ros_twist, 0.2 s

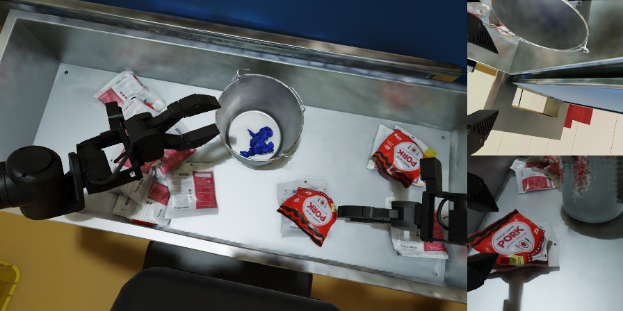R 274 -262 145, -4 67 -74, 3 -74 -68, 57. L 388 82 359, 54 -81 -20, 35 0 94, 75. Camera 159 3 991, 24 5 -97, 19 -98 0

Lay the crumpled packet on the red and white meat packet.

right_twist: {linear: {x: 0.002, y: 0.001, z: 0.006}, angular: {x: 0.00, y: 0.00, z: 0.00}}
right_gripper: {position: 0.058}
left_twist: {linear: {x: 0.000, y: 0.000, z: 0.000}, angular: {x: 0.00, y: 0.00, z: 0.00}}
left_gripper: {position: 0.076}
